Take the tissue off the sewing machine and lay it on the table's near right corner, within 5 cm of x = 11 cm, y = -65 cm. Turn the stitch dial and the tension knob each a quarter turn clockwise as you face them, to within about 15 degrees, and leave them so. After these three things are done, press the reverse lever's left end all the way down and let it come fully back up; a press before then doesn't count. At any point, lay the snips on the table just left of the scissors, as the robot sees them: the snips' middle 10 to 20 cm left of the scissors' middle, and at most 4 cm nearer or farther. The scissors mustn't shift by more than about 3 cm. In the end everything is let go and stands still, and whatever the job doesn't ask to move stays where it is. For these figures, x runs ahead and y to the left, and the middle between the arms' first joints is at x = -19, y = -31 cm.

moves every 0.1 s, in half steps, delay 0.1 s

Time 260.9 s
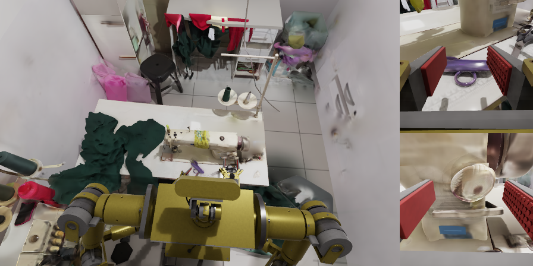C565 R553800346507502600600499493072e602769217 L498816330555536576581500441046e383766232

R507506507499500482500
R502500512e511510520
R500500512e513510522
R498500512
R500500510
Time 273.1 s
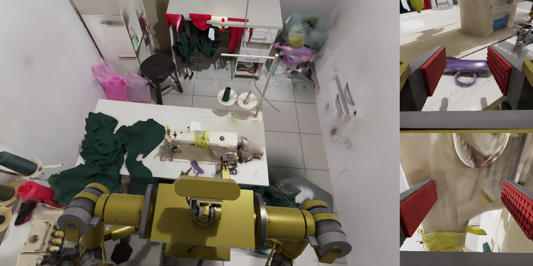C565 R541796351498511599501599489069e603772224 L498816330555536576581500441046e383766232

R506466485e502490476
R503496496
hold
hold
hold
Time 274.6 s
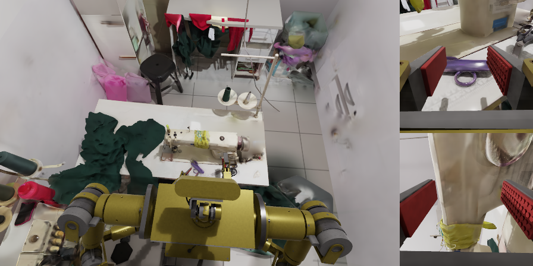C565 R541789348498512599500599488069e604769217 L498816330555536576581500441046e383766232

done
